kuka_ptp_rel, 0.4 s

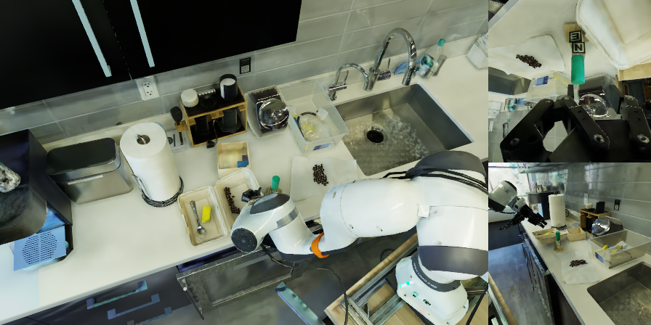R joints 85 28 -41 -124 -44 128 131, 483 251 175, 47 -61 -63, 79 61 0, 51. Camera 74 634 1188, 46 -32 -83, -58 -82 0

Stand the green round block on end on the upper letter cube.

PTP_REL {A1 -0.10, A2 0.03, A3 0.07, A4 0.04, A5 -0.03, A6 -0.03, A7 0.02}
